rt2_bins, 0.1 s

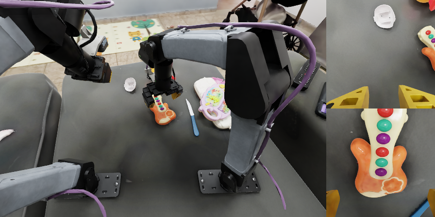R 288 -16 83, -2 -1 -100, 43 -90 0, 90. L 273 182 223, 46 -9 -88, -17 -98 1, 27. Camera -63 6 529, 57 -4 -82, -3 -100 3

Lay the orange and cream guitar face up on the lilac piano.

0 129 128 124 128 128 128 8 128 128 128 128 128 128 184
